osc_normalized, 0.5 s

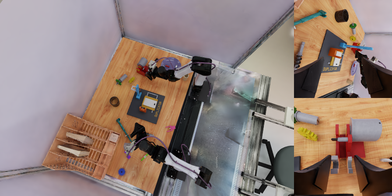R 419 -283 74, 93 -15 -34, -16 -99 1, 55. L 324 191 221, 82 -34 -47, 26 -50 82, 84. Camera 214 303 1349, 10 -28 -95, -94 -34 0

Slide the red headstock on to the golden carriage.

[0.000, 0.000, 0.000, 0.000, 0.000, 0.000, 1.00, 0.000, 0.000, 0.000, 0.000, 0.000, 0.000, -0.99]
